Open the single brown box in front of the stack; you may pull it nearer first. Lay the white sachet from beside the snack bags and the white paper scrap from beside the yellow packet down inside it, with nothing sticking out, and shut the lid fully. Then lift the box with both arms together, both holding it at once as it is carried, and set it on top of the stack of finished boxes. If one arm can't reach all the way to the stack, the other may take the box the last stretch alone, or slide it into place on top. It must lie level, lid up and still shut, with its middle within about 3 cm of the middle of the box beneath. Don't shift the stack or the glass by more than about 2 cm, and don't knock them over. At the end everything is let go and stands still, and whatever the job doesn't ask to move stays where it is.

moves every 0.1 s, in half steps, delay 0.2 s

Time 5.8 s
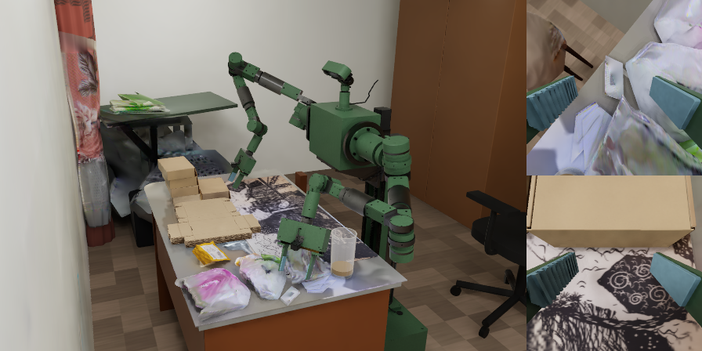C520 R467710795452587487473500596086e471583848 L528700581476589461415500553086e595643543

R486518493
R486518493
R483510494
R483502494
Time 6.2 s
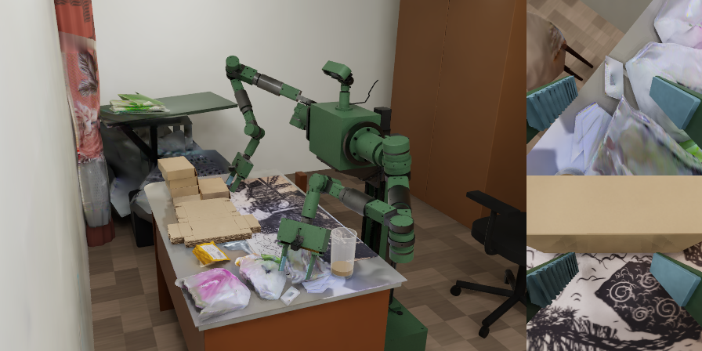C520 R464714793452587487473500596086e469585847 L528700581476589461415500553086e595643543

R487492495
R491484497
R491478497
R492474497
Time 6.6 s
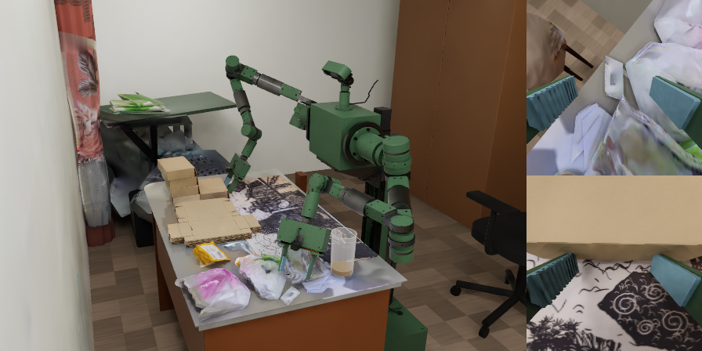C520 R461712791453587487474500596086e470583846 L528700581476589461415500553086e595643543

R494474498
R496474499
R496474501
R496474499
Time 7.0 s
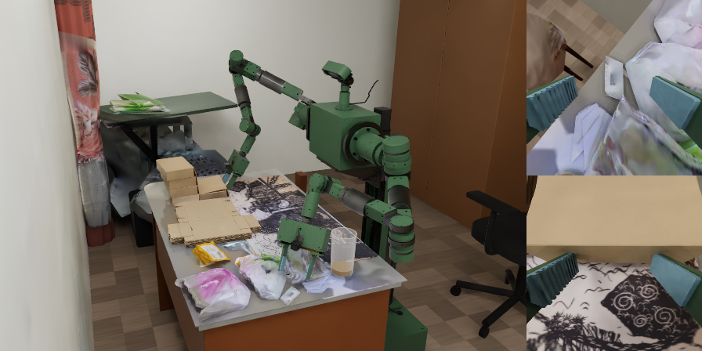C520 R460707791453587487473500596086e474577847 L528700581476589461415500553086e595643543

R498484499
R500494500
hold
hold
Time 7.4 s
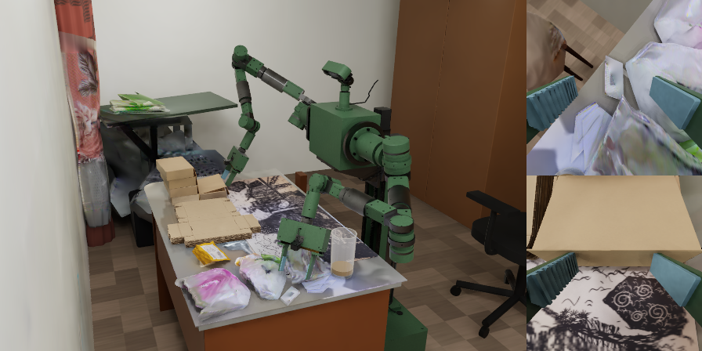C520 R460704791452587486473500596086e476574847 L528700581476589461415500553086e595643543

hold
R504504501 L498510499500500500494
R509510505 L499518497500500500494
R512514507 L501522496500500500488
R513514505 L501524496500500500488
R513514505 L499524497500500500488
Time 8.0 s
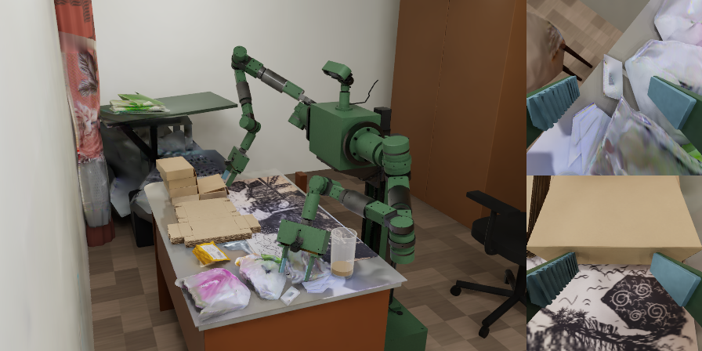C520 R461705792452587487473499596086e475575847 L528703581475589461416500554075e595644543

R511514504 L499524497500500500488
R506516502 L499524497500500500488
R504518501 L501524496500498500488
R501520503 L499524496500498500490e505522504
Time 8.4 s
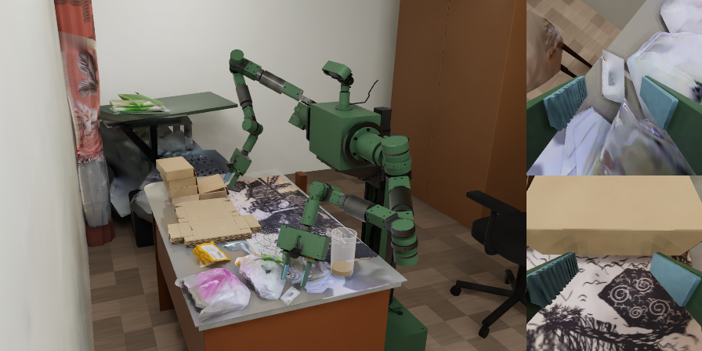C520 R463709793452587487473499596086e472580847 L527709580475589461416500554056e597647543

R502520501 L499524497501500498494e505522504
R502518501 L501524498
R500518500 L499524497
R496514499 L499518497
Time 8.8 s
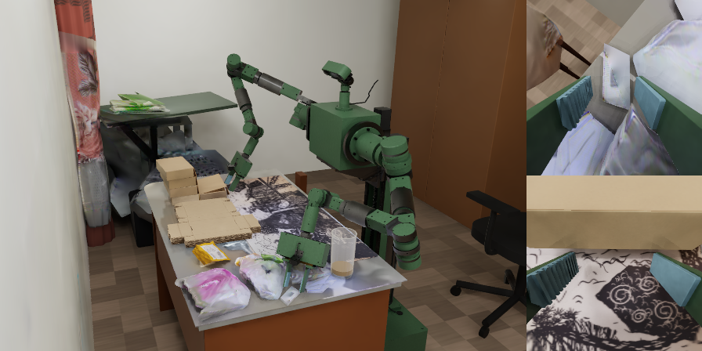C520 R464712793452587487473499596086e470584847 L527713579476589461415500553049e598649544

R492510497 L500512500
R492502497 L500506500
R494496498
R494490498 L500500500500500500494
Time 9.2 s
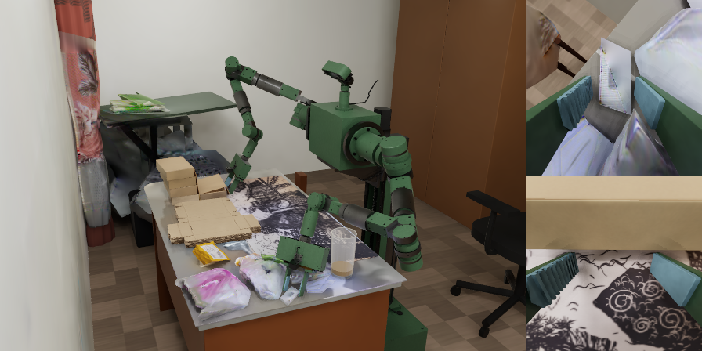C520 R463714793452587487473500596086e469586847 L527716579476589461415500553049e598650544

R494488500 L500500500500500500494
R498484499 L500500500500500500488
R500482500 L500500500500500500488
R500482500 L500500500500500500488e503512503
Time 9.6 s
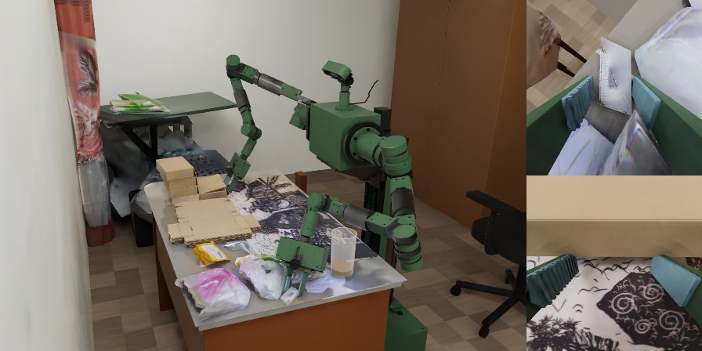C520 R461712792452587487473500596086e470583847 L527716579476589461415500553039e598651544

R498482499 L500500500500500500488e503512503
R498480499 L502502501500500500488
R498480499 L500500500499500502494
R498482499 L501492492500500500494
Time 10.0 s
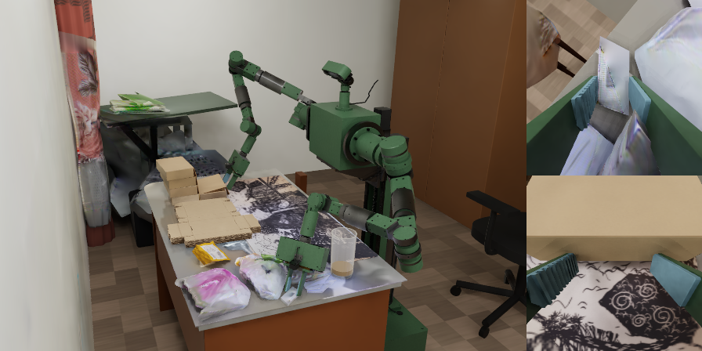C520 R461708792452587487473500596086e473578847 L527716579476589461415500553034e599651544

R496482499 L504484484500500500494
R496482501 L504480482500500500504
R496482501 L503478486
R496482499 L501474492
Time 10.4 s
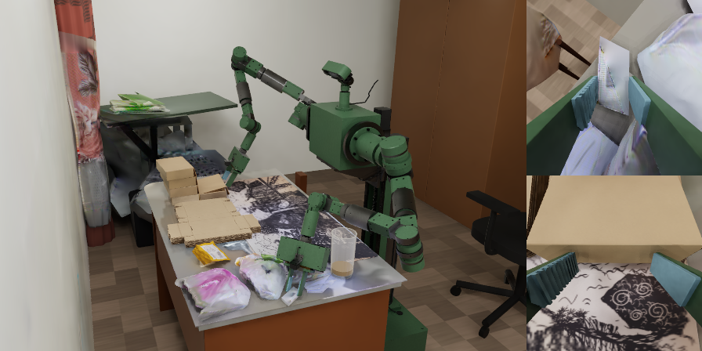C520 R461704792452587486473500596086e476573848 L528713576476589461415501553034e600650544

R494482498 L499472496
R494482498 L499472497
R494482498 L500474500
R494482498 L500474500
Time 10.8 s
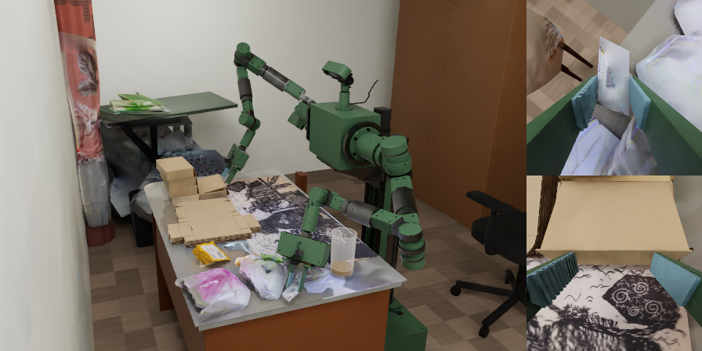C520 R460700791452587486473500596086e480569848 L528708576476589462415500553034e601648543

R492482499 L500472500
R492482499 L498472499e497504501
R492482497 L498472499e497506501
R492484497 L500474500
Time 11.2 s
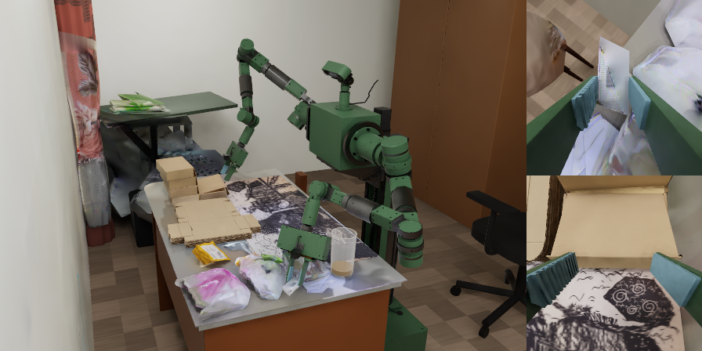C520 R459696791452587486473500596086e484565848 L528702575476589461415500553034e600646543

R490484498 L501474498
R490484498 L501472498
R491484497 L500472500
R491484497 L498472499
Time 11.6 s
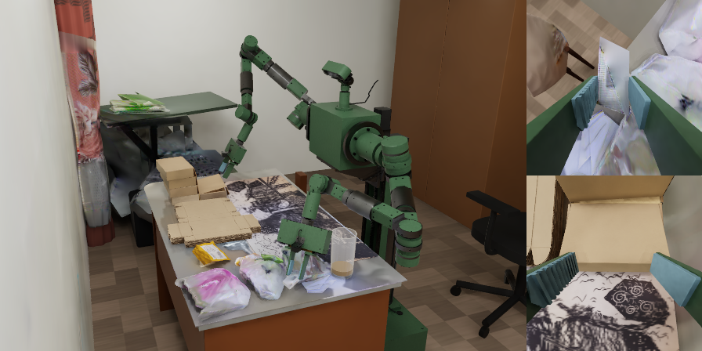C520 R457693791452587486473500596086e487561847 L528697575476589462415500553034e600645543

R491484497 L498474499
R490484498 L500474500
R490484498 L500472500
R494490498 L498482499
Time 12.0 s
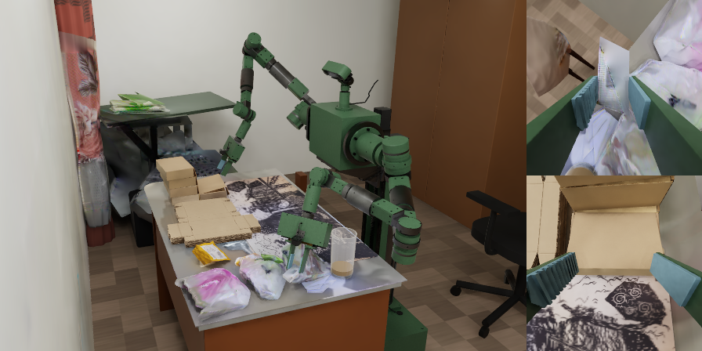C520 R455690790452587486473500596086e490558847 L528692575476589462415500553034e599643542

L498494499
hold
hold
R505514504e486516503
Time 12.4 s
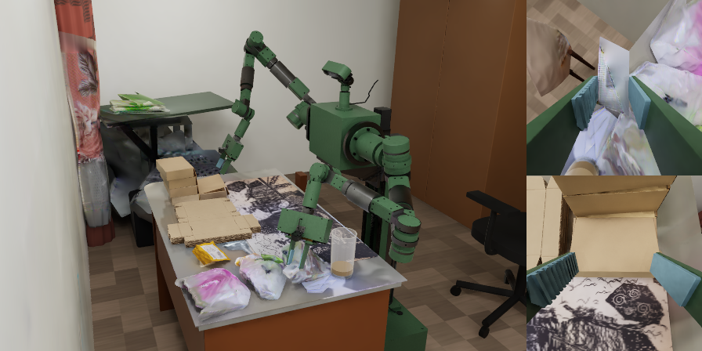C520 R454689790452587487473500596086e488560847 L528690575476589462415500553034e598642542

R524548511505498498500e453550513
R545580516506496496500e423594525
R554590515e417624536
R551580512498500499500e428632540
R540558508496502501500e450616537
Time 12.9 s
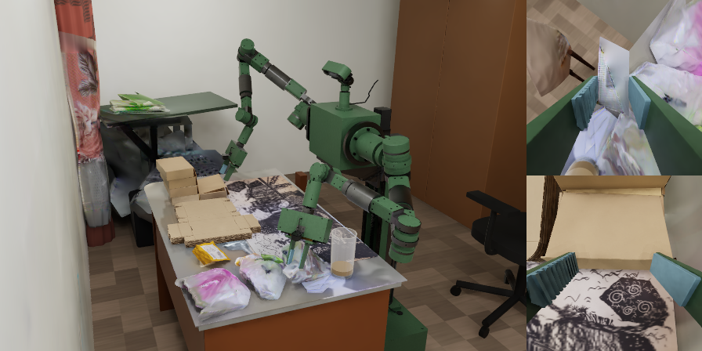C520 R462704793453587488472497596086e478574851 L528690575476589462415500553034e598642542

R526534505496504501500e473576527
R509514503e490534511
R504504501
hold
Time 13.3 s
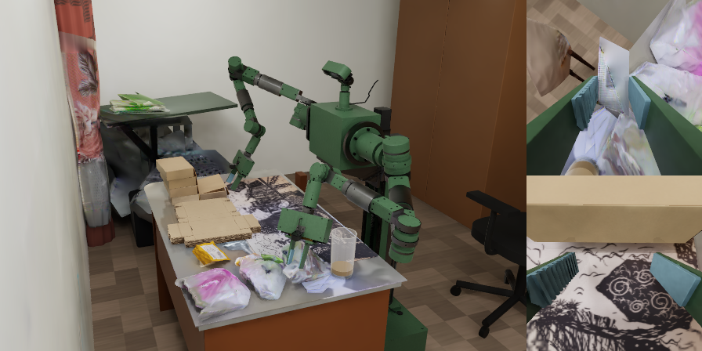C520 R467711794453587487473499596086e471589856 L528690575476589462415500553034e598642542

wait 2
R492508497
R485516495
R482518496
R484518496
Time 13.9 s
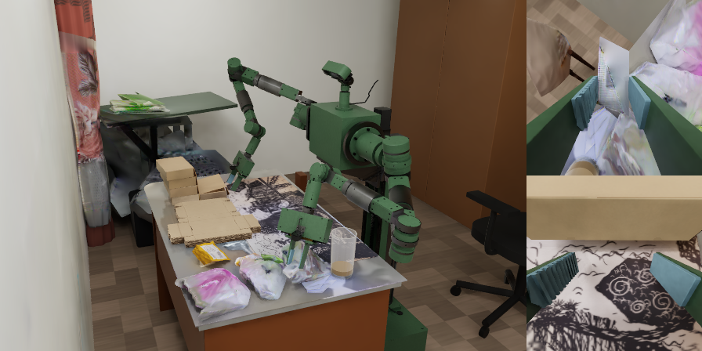C520 R465712794452587487474500596086e471590856 L528690575476589462415500553034e598642542

R485514495
R485510495
R486504497
R490500498
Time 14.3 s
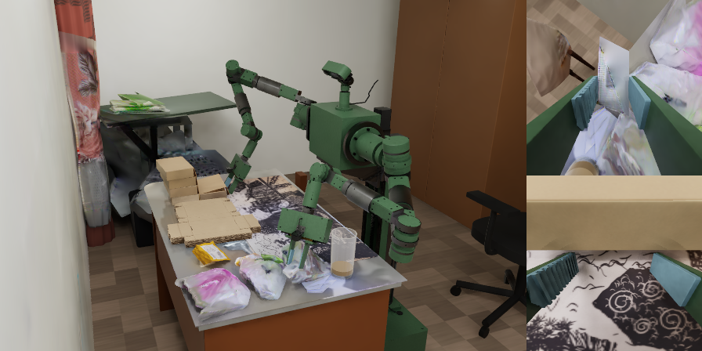C520 R461715793452587487474500596086e470592855 L528690575476589462415500553034e598642542

R494498498
R498494499
R500486500
R500478500
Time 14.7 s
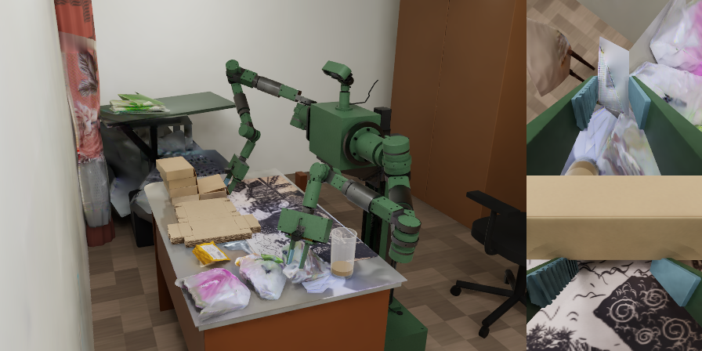C520 R460714792452587487473500596086e470590855 L528690575476589462415500553034e598642542

R498474499
R498474499
R498474499
R496474499
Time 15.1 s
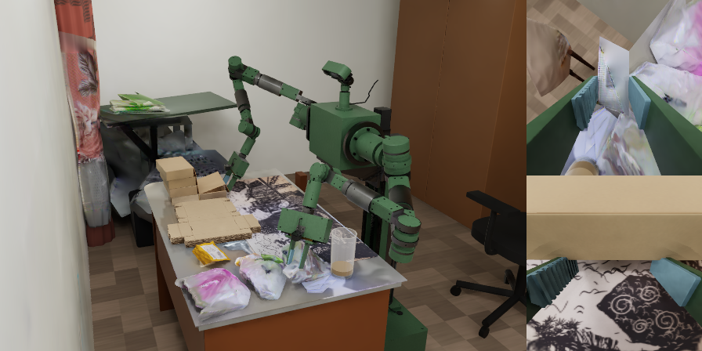C520 R460709792453587487473500596086e473586856 L528690575476589462415500553034e598642542

R496474499
R494474498
R494474498
R492474497
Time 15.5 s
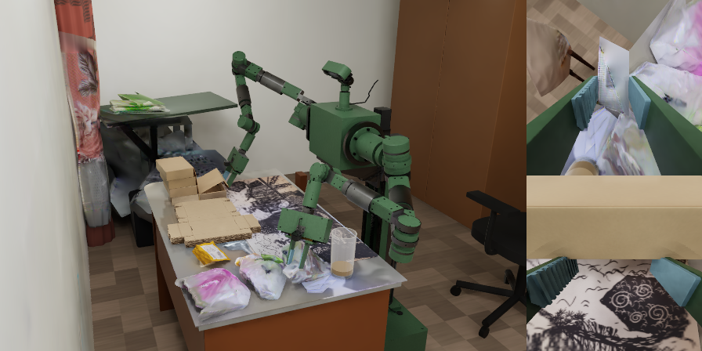C520 R460704792453587487473500596086e476581857 L528690575476589462415500553034e598642542

R492476499
R492476499
R491476497
R489476496
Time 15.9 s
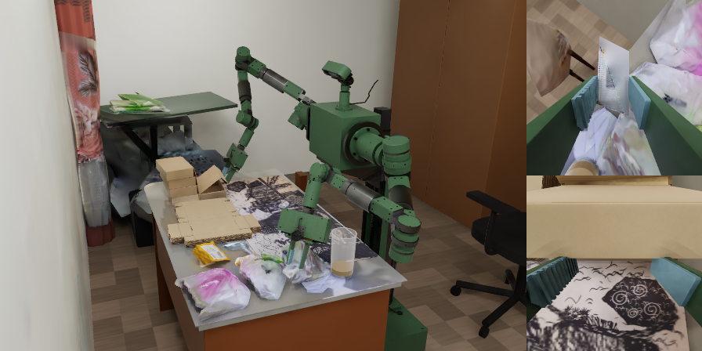C520 R459699791453587487473500596086e480576858 L528690575476589462415500553034e598642542

R488476498
R488476498
R489478496
R487478495
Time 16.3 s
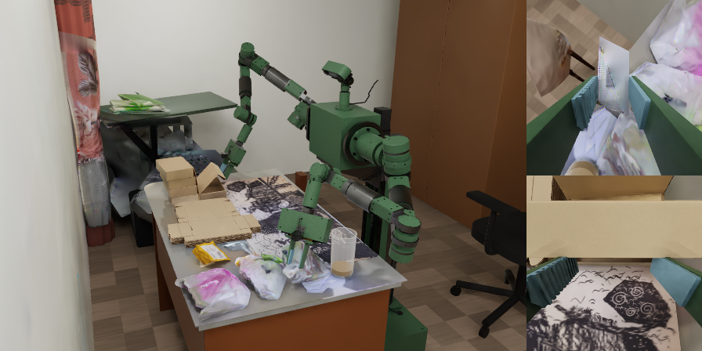C520 R456695791453587487473500596086e484572859 L528690575476589462415500553034e598642542

R484478496
R484480496
R492488497
R498496499
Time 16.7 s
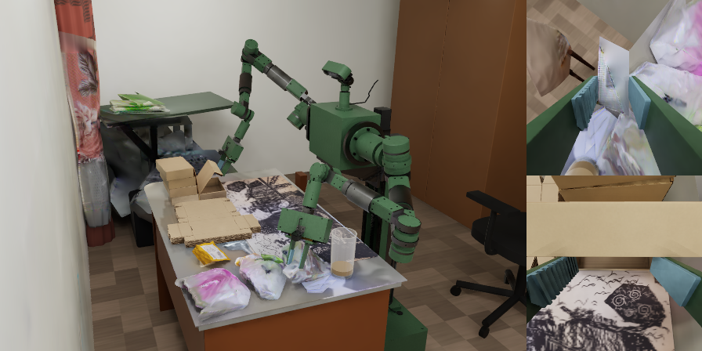C520 R453690790452587487473500596086e487569859 L528690575476589462415500553034e598642542

hold
hold
R492496497e501498498
R470484494e505488491
R445470489502500501500e512476485
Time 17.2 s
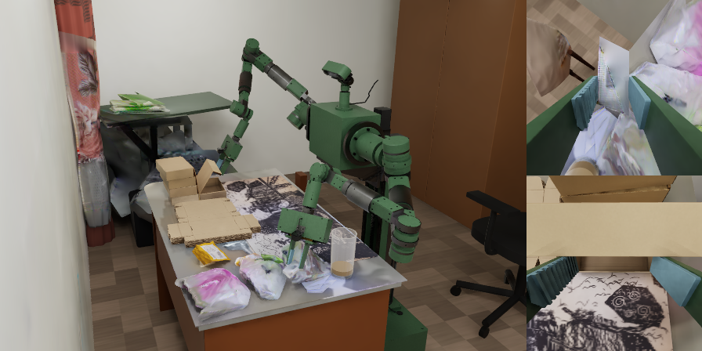C520 R453690790453587487473500596086e488567859 L528690575476589462415500553034e598642542

R432456482e513472481
R437454480e514474484
R457466484497502501500e510482489
R481484493e506492496
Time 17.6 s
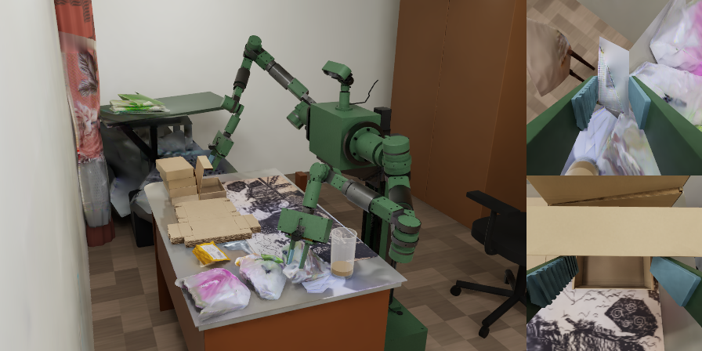C520 R440682786452587487473499596086e490563857 L528690575476589462415500553034e598642542

R496496499
hold
hold
hold
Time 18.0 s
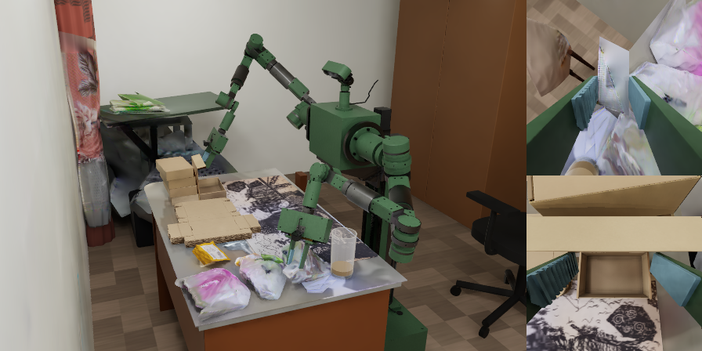C520 R438680785452587487474500597086e488563852 L528690575476589462415500553034e598642542

R505518498501500498500e490502488
R518564492503500491500e461512456
R539612486506500483500e430526422
R557636484507498479500e418540404
R565626485506496479500e424548409
R550586490504496484500e450536437
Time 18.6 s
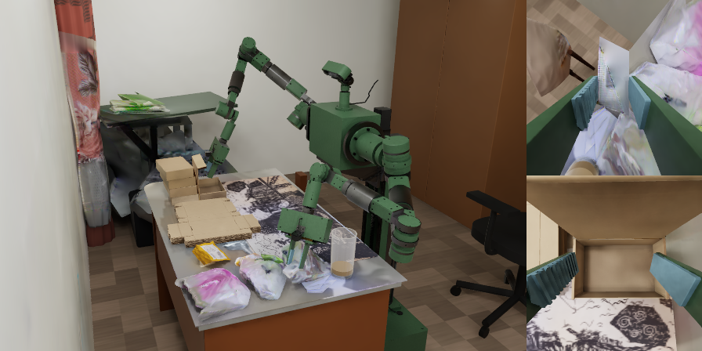C520 R446702782462592490474500597086e479567842 L528690575476589462415500553034e598642542

R522536497503498492500e480516474
R504508499
hold
hold
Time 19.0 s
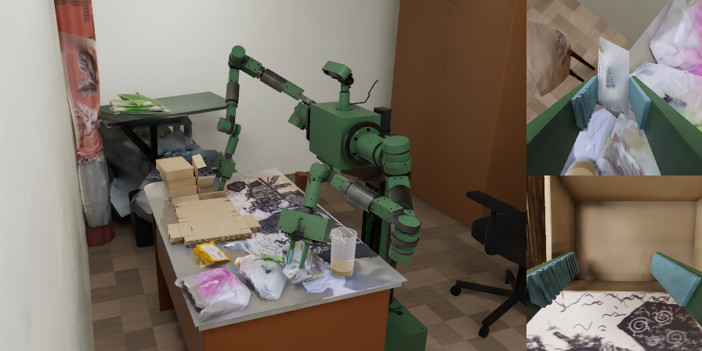C520 R451710782468594491473500596086e473571834 L528690575476589462415500553034e598642542

hold
R523504500501502498500e496506501
R581514499503504491500e486522503
R636516500505504485500e476540508
R653506506503504486500e475548510
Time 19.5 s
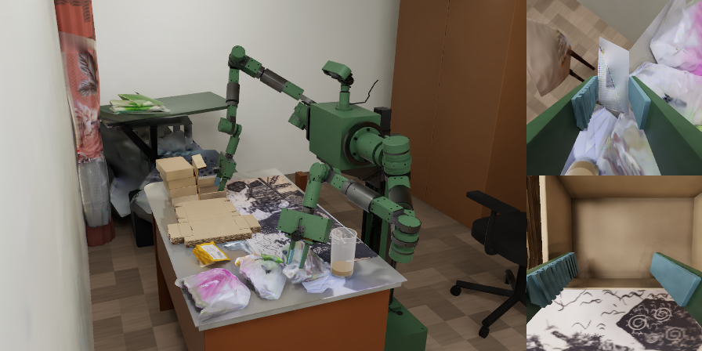C520 R462712782471595493475499597086e471575835 L528690575476589462415500553034e598642542

R630494511501504492500e479544512
R579492509e485530507
R530496505e495512502
R504500499
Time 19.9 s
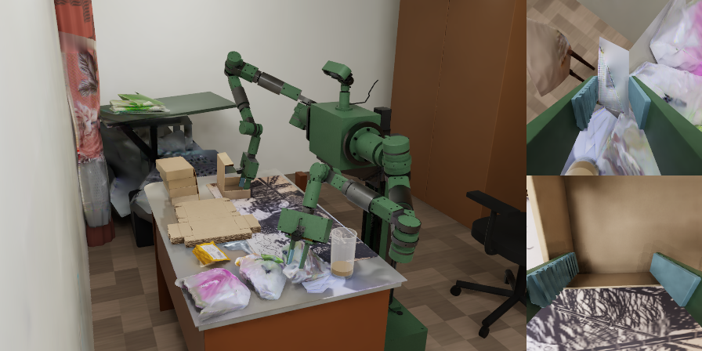C520 R485711784476597495477499597086e467581836 L528690575476589462415500553034e598642542

hold
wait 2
R514502486e489510477
R547504451503500499500e463540419
R576504423e452568374
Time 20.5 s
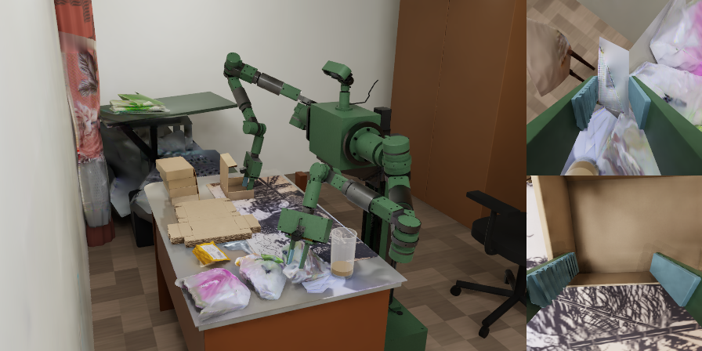C520 R486711781476597496478499598086e464586828 L528690575476589462415500553034e598642542

R569502433498496499500e464564393
R535502468e485530452
R508502495
hold
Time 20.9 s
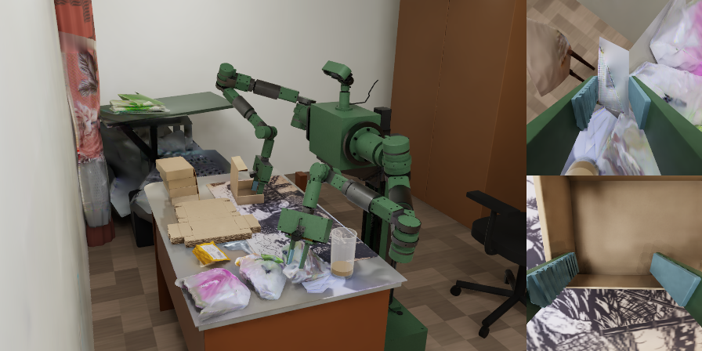C520 R497711771476597494476500597086e459593816 L528690575476589462415500553034e598642542

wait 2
R500490500500502500500e502496507
R496464499500508500500e504492529
R494432500499514502500e509488557
R494404506497518501500e516484578
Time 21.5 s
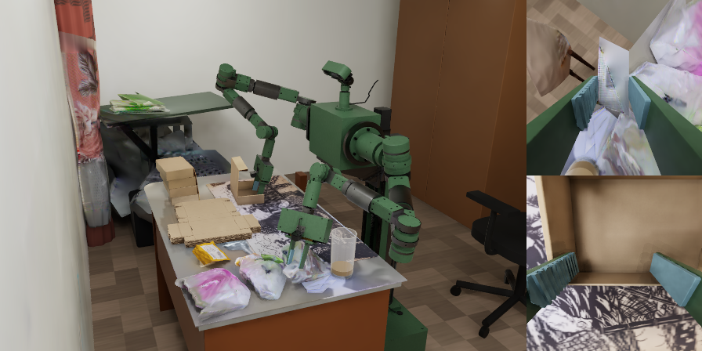C520 R497709771476597495479500598086e460592819 L528690575476589462415500553034e598642542

R498388516497518501500e524482594
R500380530499514502500e529484596
R505384540499510502500e532486594
R507398545499508504500e533490584
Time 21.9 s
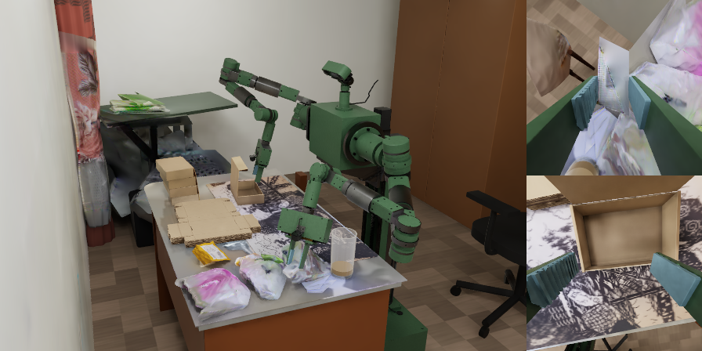C520 R497683776475597498491500600086e465589837 L528690575476589462415500553034e598642542

R508422543e528494565
R505454527e517498540
R500482511e506498513
hold
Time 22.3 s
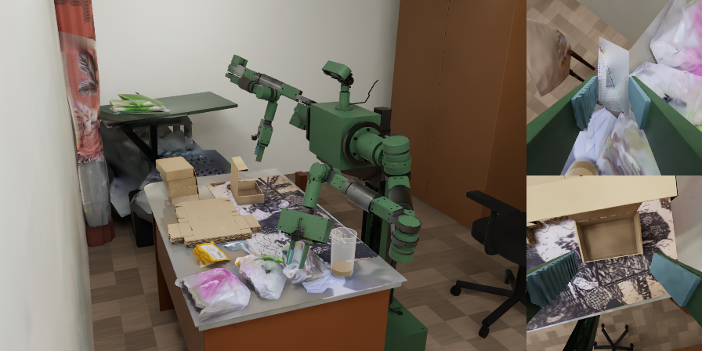C520 R498670783474596498494500600086e469588849 L528690575476589462415500553034e598642542

hold
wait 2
R500500494499506497500e497502497
R494498475492520487500e498516510
R483494453482538474500e502536535
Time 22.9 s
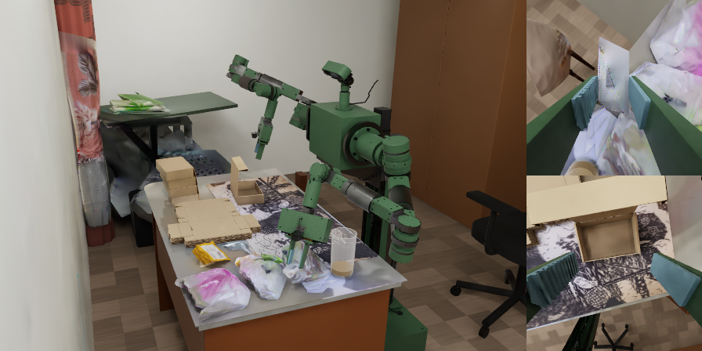C520 R498669782475597498497502600086e470590853 L528690575476589462415500553034e598642542

R462488440473558463500e506552553
R436484436467572456500e512562566
R403484444465580456500e521566571
R373488463465586456500e527566572
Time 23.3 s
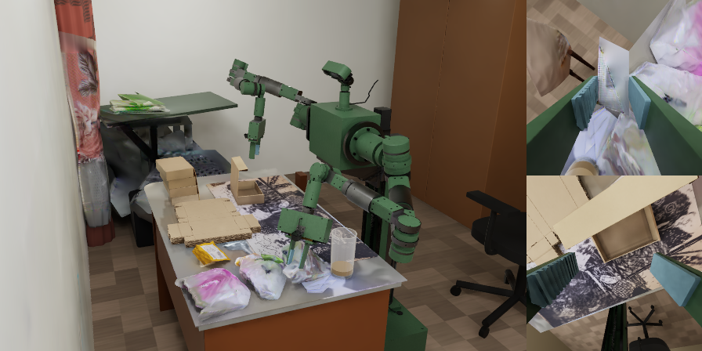C520 R490666770495599486535515592086e471598860 L528690575476589462415500553034e598642542

R350496491469586457500e533562569
R346506519473580463500e536552564
R359514538479572471500e536542553
R388516545484556479500e530530541
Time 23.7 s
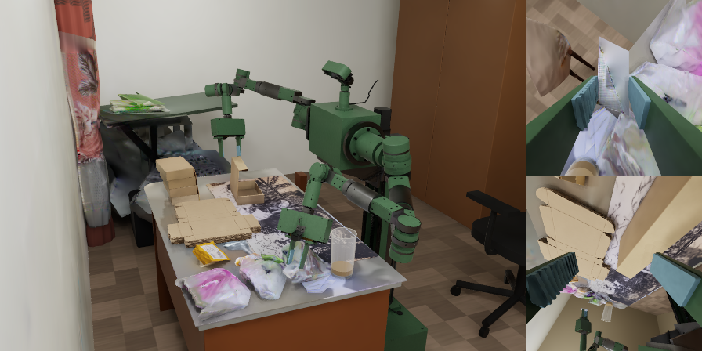C520 R457665768507591459589513543086e477610874 L528690575476589462415500553034e598642542

R433512533490532488500e521518525
R474506514497512497500e507506509
R495502502
hold
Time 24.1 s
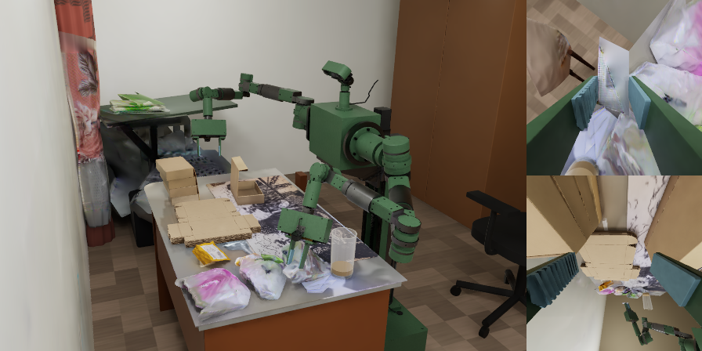C520 R445667773505587452597508523086e481614880 L528690575476589462415500553034e598642542

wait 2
L493502508500504500500e493502502
L468504529501512503500e470502506
L435508562503526503500e442504513
L408510596505538504500e413506524
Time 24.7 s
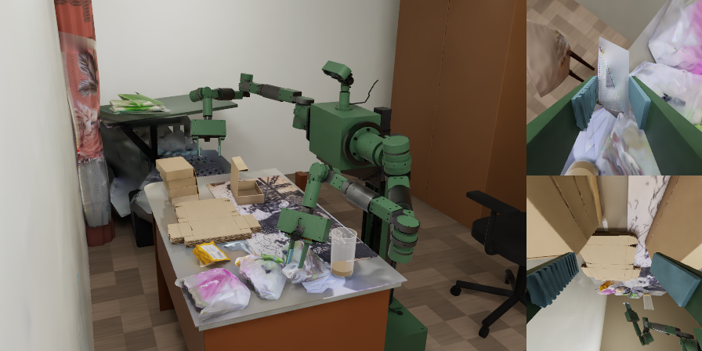C520 R445667773505588452597508523086e481614880 L523690580473589464419499559034e591643544

L391510633508548507500e392506535
L381510665507558509500e375504551
L383506696505566510500e363500568
L393502725504572512500e356496586
